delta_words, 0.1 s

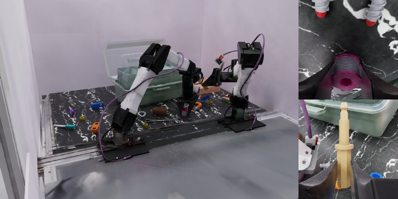R 316 458 1401, -91 12 40, 42 31 85, 20. L 192 568 1245, 8 99 15, 89 0 -47, 39. Camera 583, 0 37 93, 100 0 0

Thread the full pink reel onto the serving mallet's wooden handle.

R close 20 L up 1 away 2 tipaway 1 close 39
